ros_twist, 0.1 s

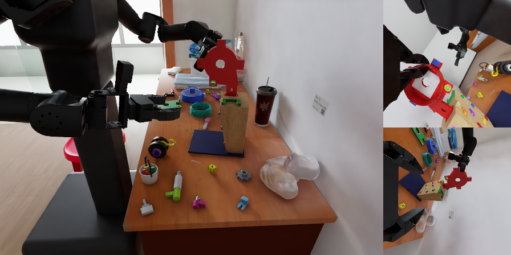R 284 -135 250, 84 51 -20, 52 -85 0, 94. L 398 79 355, -21 -98 0, 86 -18 -48, 5. Camera 307 -780 552, 3 86 -51, 100 -4 -1

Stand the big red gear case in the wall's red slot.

right_twist: {linear: {x: 0.000, y: 0.000, z: 0.000}, angular: {x: 0.00, y: 0.00, z: 0.00}}
right_gripper: {position: 0.094}
left_twist: {linear: {x: -0.003, y: -0.001, z: 0.001}, angular: {x: 0.00, y: 0.00, z: 0.00}}
left_gripper: {position: 0.000}
